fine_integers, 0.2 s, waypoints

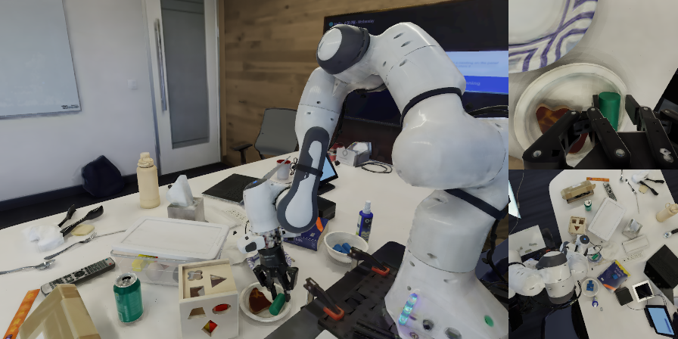R 335 41 27, -30 -6 -95, -90 -32 30, 40. Camera -98 565 661, 69 -64 -34, -67 -74 2
33537,4058,2741,23678,-16768,-3055,3968

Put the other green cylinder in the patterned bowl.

33638,4262,2472,23653,-16940,-3118,3879
